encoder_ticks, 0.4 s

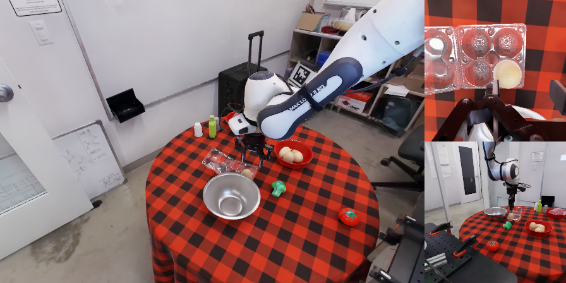R joints -18 46 17 -100 -25 144 -94, 657 -16 110, 2 -1 -100, -95 -32 -1, 61. Camera 305 489 699, 58 -52 -63, -68 -73 -4
1839,2576,2245,911,1768,3685,974,61

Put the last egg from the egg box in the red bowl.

1851,2627,2251,971,1765,3664,949,61
